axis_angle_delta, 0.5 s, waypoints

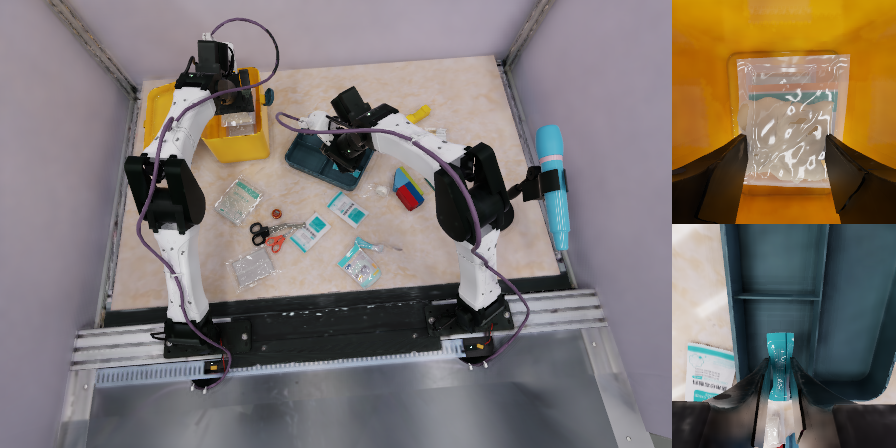R 408 -44 51, 22 43 -88, 87 -49 -2, 20. L 591 232 85, 63 3 -78, 4 -100 -1, 66. Camera -36 -3 840, 34 -1 -94, -8 -100 -2

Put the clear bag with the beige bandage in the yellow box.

right position: 0.0 -0.2 -2.1; rotation: -0.25 -0.61 -0.75 1.3; gripper: 3.5
left position: 0.5 0.2 -3.8; rotation: 0.13 0.09 0.99 0.5; gripper: 8.1
